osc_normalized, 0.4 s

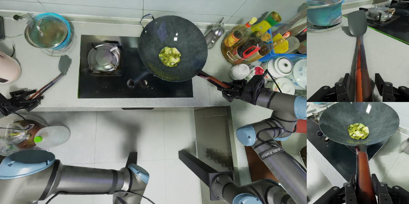R 596 -211 219, 48 46 -74, 69 -73 -1, 37. L 589 831 16, 59 -55 -59, -68 -74 0, 56. Camera 421 221 848, 14 -10 -98, -2 -99 10

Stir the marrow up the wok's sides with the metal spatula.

[0.000, 0.000, 0.001, 0.000, 0.000, 0.000, 1.00, -0.001, 0.000, -0.002, 0.000, 0.000, 0.000, 0.70]
